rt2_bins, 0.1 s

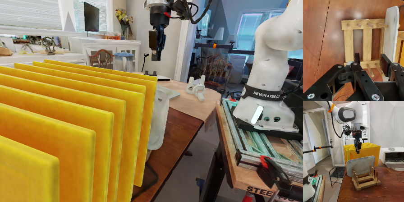R 412 93 341, -2 8 -100, 3 100 8, 38. Camera 258 657 420, 25 -88 -41, -95 -30 7

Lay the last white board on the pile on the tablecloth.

0 126 134 128 131 128 129 144
